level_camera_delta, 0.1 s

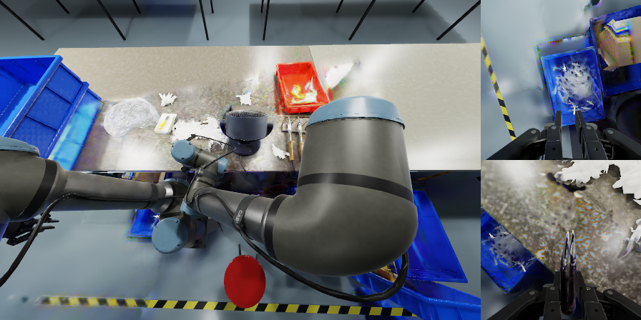R -252 694 253, -19 96 22, 75 0 66, 23. L -845 652 -43, 1 100 0, 24 0 97, 22. Camera 758, -1 93 37, 100 1 0

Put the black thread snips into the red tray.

R497495506500500500477 L500500500500500500501
